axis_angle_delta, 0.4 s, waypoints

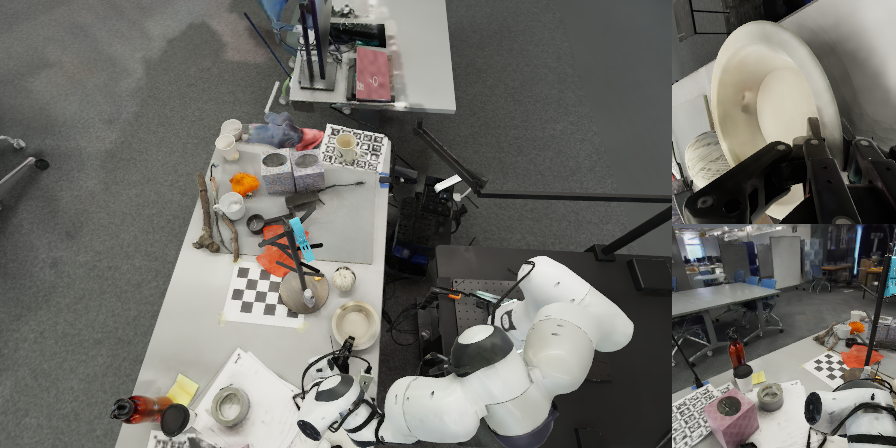R 499 46 19, -30 -73 -62, 24 57 -79, 13. Camera 538 254 1244, 2 -46 -89, -100 -4 0

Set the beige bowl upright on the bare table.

position: -0.1 0.0 0.3; rotation: -0.80 0.42 0.43 0.7; gripper: 1.3
